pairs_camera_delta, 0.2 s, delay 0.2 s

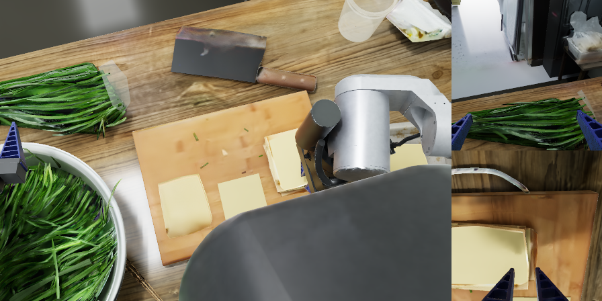R 146 53 850, -1 26 97, 26 93 -25, 22. L -366 -31 703, -1 -85 53, 100 -4 -3, 103. Camera 900, 0 -26 -97

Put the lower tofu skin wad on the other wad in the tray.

R: position x=-6 y=+1 z=+11 rotation rx=+0.1 ry=+0.1 rz=-0.2 grip=-1
